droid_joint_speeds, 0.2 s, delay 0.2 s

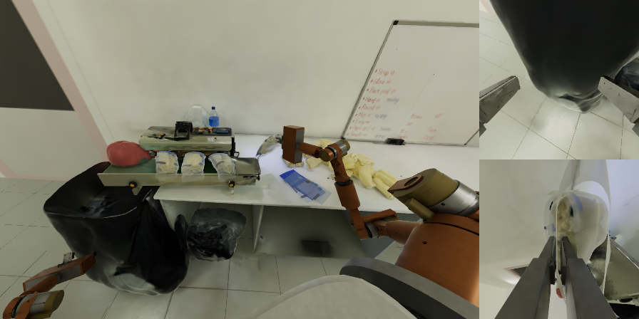R joints 116 -63 -67 -120 24 72 104, 674 -499 330, 97 -2 -26, -26 1 -97, 3. L joints 72 97 -94 -82 9 44 -16, 667 468 -84, 76 0 -65, 0 -100 0, 84. Base. Head -23 34. Camera 109 -23 691, 74 -35 -57, -40 -92 3

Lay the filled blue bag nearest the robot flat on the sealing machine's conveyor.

[0.23, -0.99, -0.89, 0.23, -2.12, -0.19, 0.52, 1.00, 0.00, 0.00, 0.00, 0.00, 0.00, 0.00, 0.00, 0.00, 0.000, 0.000, 0.01, 0.00, 0.00]
